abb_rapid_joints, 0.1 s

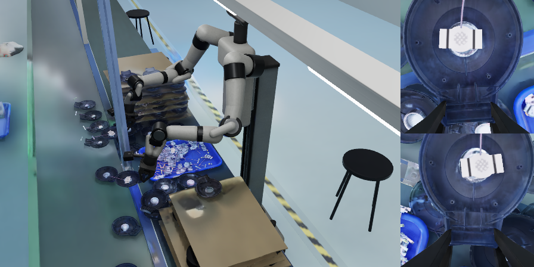R joints -17 24 -17 -97 24 77 -7, 564 -186 130, 32 14 -94, 37 -93 -1, 41. L joints -18 31 -17 -97 32 75 -4, 554 226 130, 32 -11 -94, -33 -95 0, 42. Torso joints 709. Base. Camera 749 1531 1245, -27 -78 -56, -94 33 0
T_ROB_R: MoveAbsJ [-17.3,24.5,-17.1,-97.2,23.6,76.7,-7.4], vmax, fine, tool0;
T_ROB_R: g_MoveTo 41.0;
T_ROB_L: MoveAbsJ [-17.6,31.1,-16.7,-97.3,31.6,74.9,-3.9], vmax, fine, tool0;
T_ROB_L: g_MoveTo 42.1;
Set_torso [708.7];
Set_base [0.0,0.0,0.0];

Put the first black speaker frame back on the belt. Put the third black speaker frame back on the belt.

T_ROB_R: g_MoveTo 0.0;
T_ROB_L: g_MoveTo 0.0;
Set_base [9.8,0.0,0.0];
